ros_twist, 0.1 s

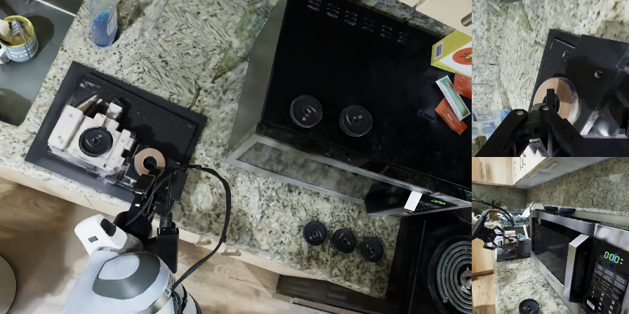R 599 149 85, 77 -37 -52, -58 -5 -81, 57. Camera 452 208 1006, 21 -25 -95, -5 -97 24

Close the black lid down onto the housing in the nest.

twist: {linear: {x: 0.011, y: 0.049, z: 0.152}, angular: {x: -0.77, y: 0.40, z: 0.52}}
gripper: {position: 0.057}
